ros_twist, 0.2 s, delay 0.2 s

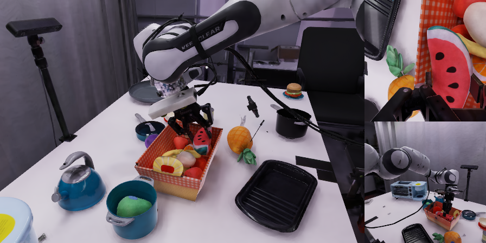R 639 -104 97, -47 -5 -88, 88 9 -47, 52. Camera 503 503 511, 27 -82 -50, -95 -31 0

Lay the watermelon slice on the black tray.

twist: {linear: {x: -0.002, y: -0.001, z: -0.004}, angular: {x: -0.01, y: 0.00, z: 0.01}}
gripper: {position: 0.012}
